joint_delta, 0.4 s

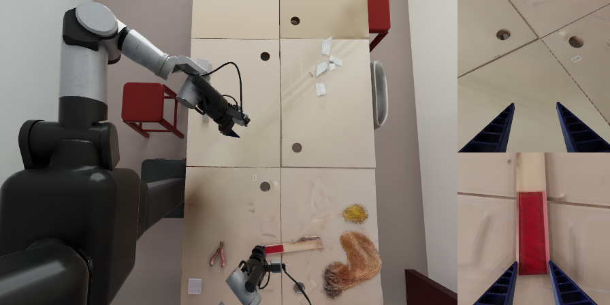R joints -59 -49 73 -70 -54 39 -47, 522 -248 17, 50 6 -86, 13 -99 0, 41. L joints 13 87 -7 -118 79 21 97, 391 323 183, 63 -37 -68, -50 -87 0, 55. Camera 339 168 914, 0 8 -100, 100 2 0

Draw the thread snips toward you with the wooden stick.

R482550503485542543549480 L500500500500500500500501
